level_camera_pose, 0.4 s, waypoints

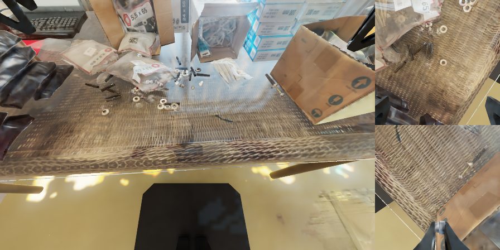R 313 122 246, -13 99 9, 56 0 83, 9. L -264 83 261, 18 98 11, 49 1 -87, 99. Base. Camera 332, 0 86 50, 100 0 0
R578531312487599509556500583009 L434521315518598511549501413099 B500500500

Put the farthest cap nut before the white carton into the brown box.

R604531317486599510557499582000 L434521315517598511549501413099 B500500499
